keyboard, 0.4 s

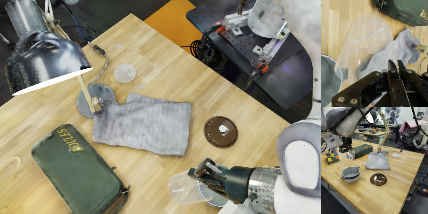R 86 592 108, -64 71 29, -57 -69 44, 6. Camera 786, 0 89 45, 100 0 0

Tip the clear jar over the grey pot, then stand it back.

> d15 r2 w3 k3 e1 j14 x6
